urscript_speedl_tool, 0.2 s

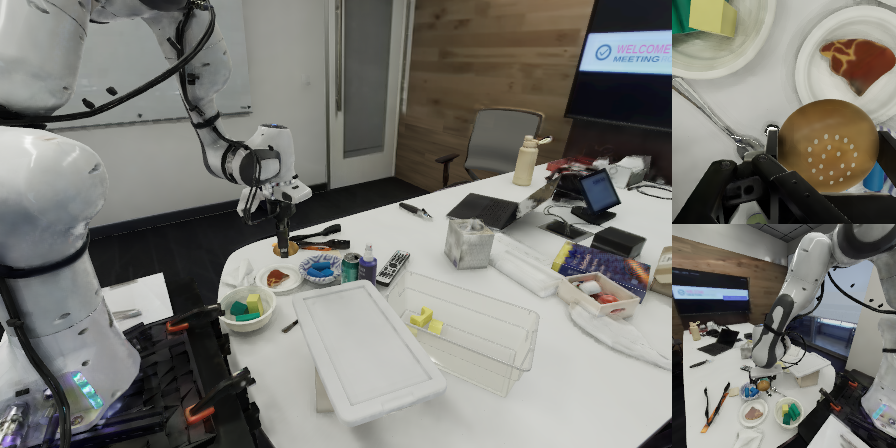R -145 505 851, 0 100 1, -12 -1 99, 72. Camera 655, 0 45 90, 100 0 0

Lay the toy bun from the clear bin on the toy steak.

speedl(in_tool([0.070, 0.074, 0.038, -0.01, -0.01, 0.15]), a=5)
rq_move(163)
